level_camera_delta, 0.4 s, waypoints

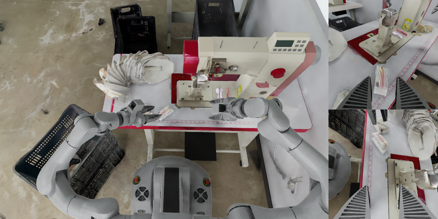R 214 931 510, -36 83 43, 3 -45 89, 66. L -64 1006 541, 63 62 47, 63 -4 -78, 55. Camera 1124, -2 88 48, 100 2 0

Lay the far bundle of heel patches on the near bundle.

R500500500500500500502 L501498500501500500501
